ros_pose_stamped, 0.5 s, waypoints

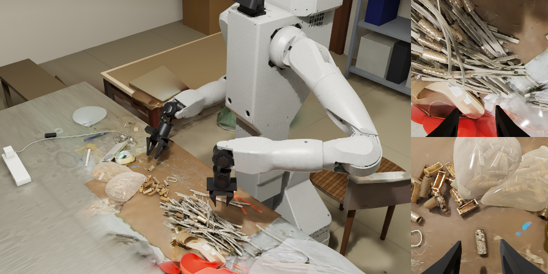R 442 -194 73, 66 27 -69, 38 -93 -1, 39. L 430 298 160, 0 0 -100, -82 57 0, 36. Camera 1184 1325 1312, -46 -69 -56, -83 56 0
right_pose: {position: {x: 0.4418, y: -0.1937, z: 0.0732}, orientation: {x: -0.904, y: -0.175, z: -0.383, w: 0.078}}
right_gripper: {position: 0.0392}
left_pose: {position: {x: 0.4305, y: 0.2983, z: 0.1600}, orientation: {x: 0.466, y: -0.885, z: -0.002, w: 0.000}}
left_gripper: {position: 0.0364}

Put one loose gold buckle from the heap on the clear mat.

right_pose: {position: {x: 0.4440, y: -0.1954, z: 0.0679}, orientation: {x: -0.908, y: -0.193, z: -0.364, w: 0.079}}
right_gripper: {position: 0.0386}
left_pose: {position: {x: 0.4305, y: 0.2984, z: 0.1600}, orientation: {x: 0.466, y: -0.885, z: -0.003, w: 0.000}}
left_gripper: {position: 0.0370}
